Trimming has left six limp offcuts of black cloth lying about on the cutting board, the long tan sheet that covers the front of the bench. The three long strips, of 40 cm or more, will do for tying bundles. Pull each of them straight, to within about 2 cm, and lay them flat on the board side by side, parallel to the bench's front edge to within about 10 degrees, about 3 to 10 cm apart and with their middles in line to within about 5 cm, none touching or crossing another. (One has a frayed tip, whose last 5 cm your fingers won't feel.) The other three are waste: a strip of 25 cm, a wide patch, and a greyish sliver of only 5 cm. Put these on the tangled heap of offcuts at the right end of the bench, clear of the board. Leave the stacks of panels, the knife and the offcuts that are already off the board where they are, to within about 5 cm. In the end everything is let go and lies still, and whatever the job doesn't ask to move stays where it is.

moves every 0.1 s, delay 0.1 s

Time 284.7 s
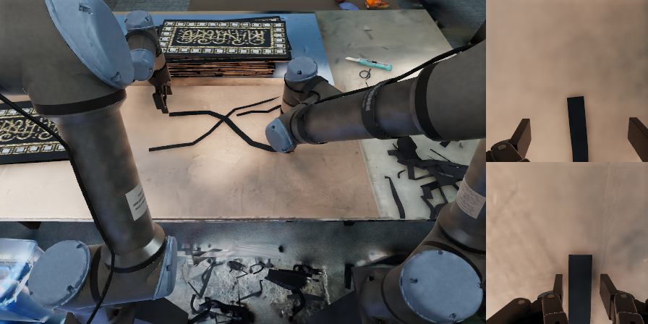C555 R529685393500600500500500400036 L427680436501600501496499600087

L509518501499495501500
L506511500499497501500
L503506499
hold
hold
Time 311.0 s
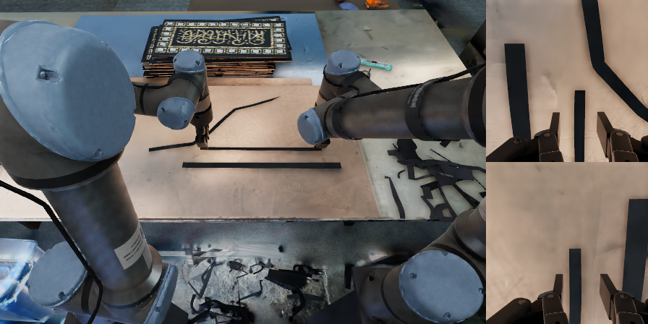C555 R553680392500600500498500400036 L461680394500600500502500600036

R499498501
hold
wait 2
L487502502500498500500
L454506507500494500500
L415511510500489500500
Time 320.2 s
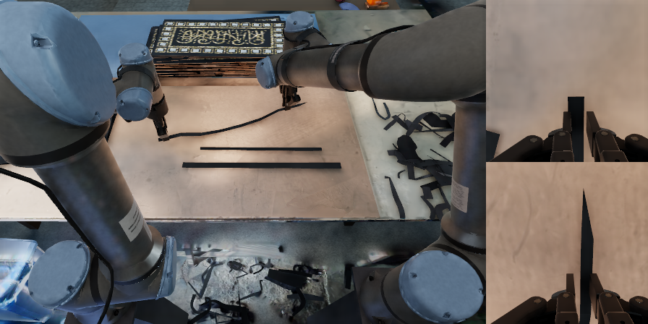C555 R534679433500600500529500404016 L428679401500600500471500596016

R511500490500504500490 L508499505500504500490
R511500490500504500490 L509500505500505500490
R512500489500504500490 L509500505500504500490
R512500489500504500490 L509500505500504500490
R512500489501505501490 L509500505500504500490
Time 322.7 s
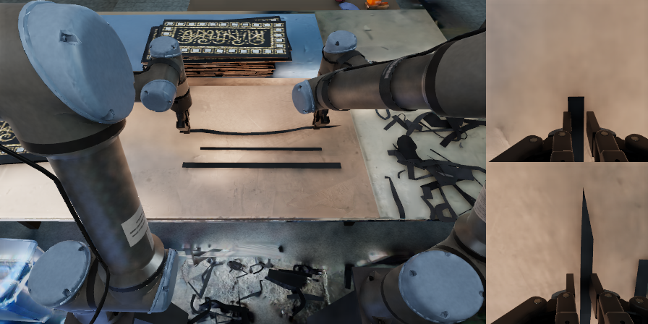C555 R557680411500600500502500400016 L445680409500600500498500600016

R504500497 L503500502500502500490
R504500496500502500490 L503500502
R504501496500501501490 L503500502501502500490
R504501497500502501490 L503501501
R503500498 L502500502500502500490
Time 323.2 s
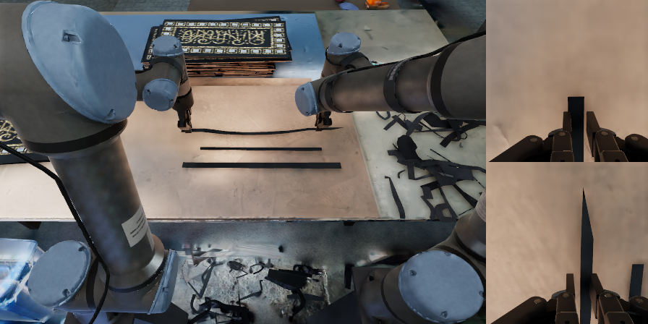C555 R558680409500600500500500400016 L446680410500600500500500600016

R502500498 L502500501
R501501499 L501500501
R501502499 L502502501
R501502499 L501502501
R501503499 L502502501
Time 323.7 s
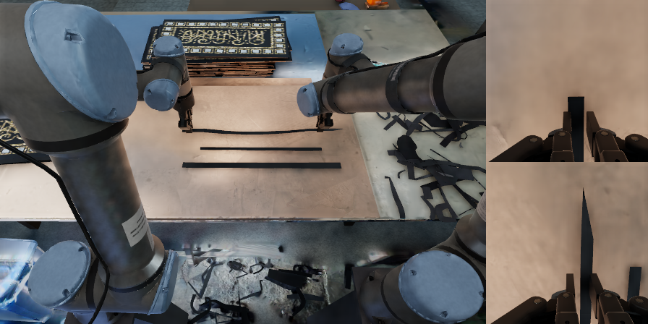C555 R559680409500600500499500400016 L446681410500600500501500600016

R501503499 L501502501
R501504499 L501503501
R502504499 L501502501
R501504499 L501502501
R501504499 L502502501
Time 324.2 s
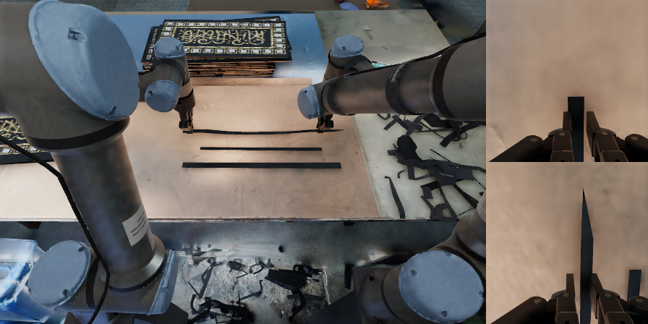C555 R560681408500600500499500400016 L446682410500600500501500600016

R501504499 L502502501
R501504499500501500490 L502501501
R501504499 L501501501
R500504499 L500501501
R500503500
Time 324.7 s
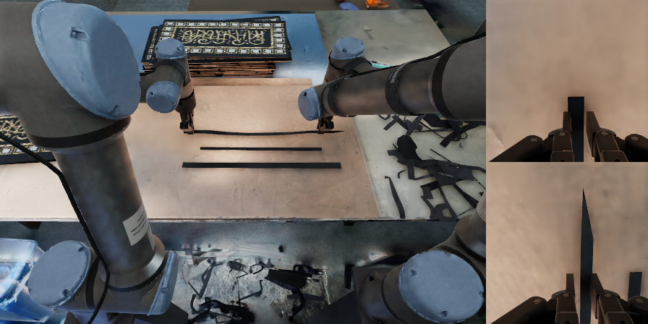C555 R560682408500600501498501400016 L447683410500600500501500600016

hold
hold
hold
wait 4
R500499500500500500540 L500500500500501500540
R500499500500500500540 L500500500500501500540
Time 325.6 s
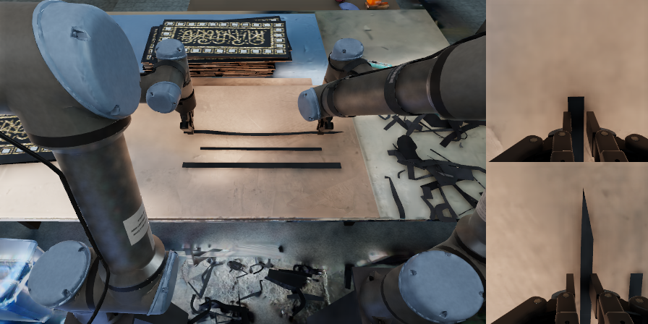C555 R560683408500600500498500400016 L447683410500600500501500600016

R500497500500500500540 L500497500500501500540
R500494500500500500540 L500494500500500500540
R500488500500500500540 L500488500500500500540
R500484500500500500537 L500484501500500500533
R500482500500500500525 L500482501500500500520
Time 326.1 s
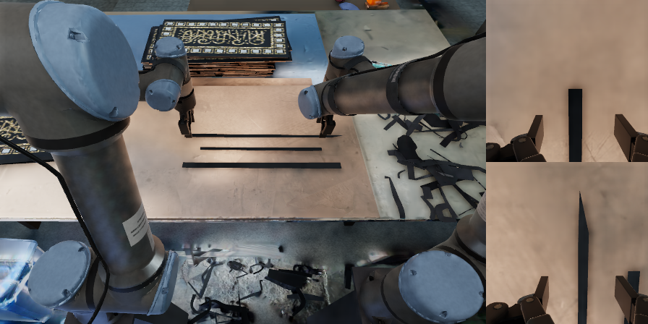C555 R560679408500600500498500400081 L447679410500600500502500600083

R500482500500500500513 L500482500500500500507
R500482500 L500482500
R500482500 L500482500
R500483500 L500482501
R500483501 L500482500
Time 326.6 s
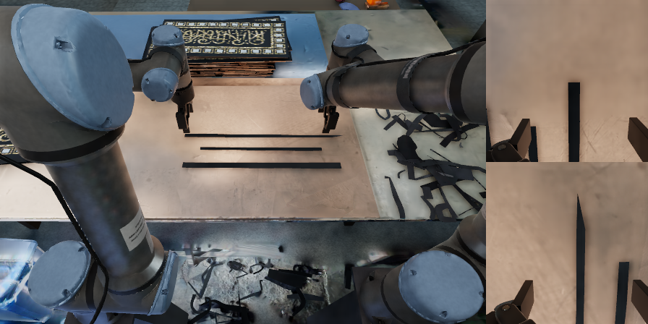C555 R560671408500600500498500400087 L447672410500600499502501600087

R500486500 L500485500
R500488500 L500489500
R500493500 L500494501
R500496500 L500496501
L500498500
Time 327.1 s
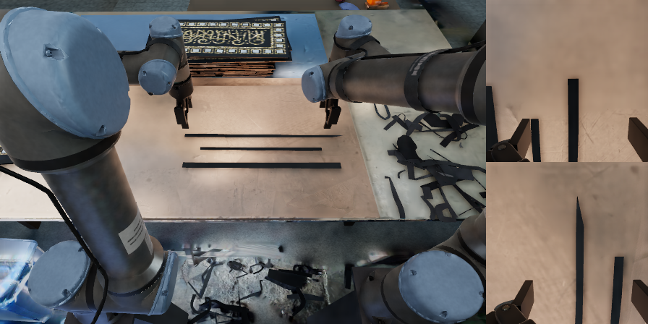C555 R560668408500600500498500400087 L447668411500600499502501600087

hold
hold
hold
hold
hold
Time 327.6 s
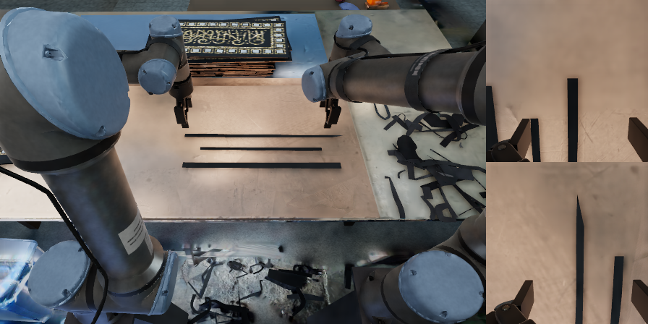C555 R560668408500600500498500400087 L447668411500600500502500600087

hold
hold
hold
hold
hold
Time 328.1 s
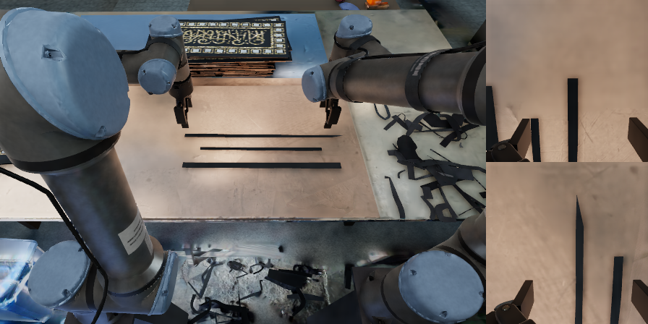C555 R560668408500600500498500400087 L447668410500600500502500600087

hold
hold
hold
hold
hold
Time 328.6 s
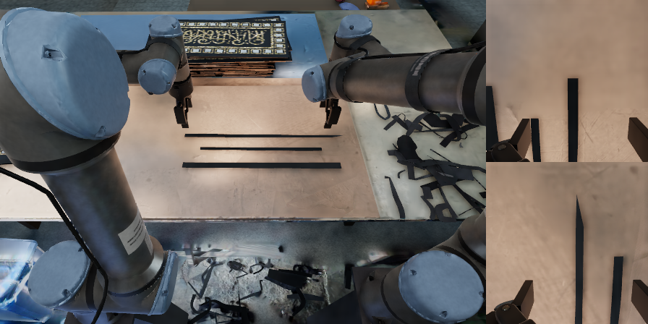C555 R560668408500600500498500400087 L447668410500600500502500600087

done
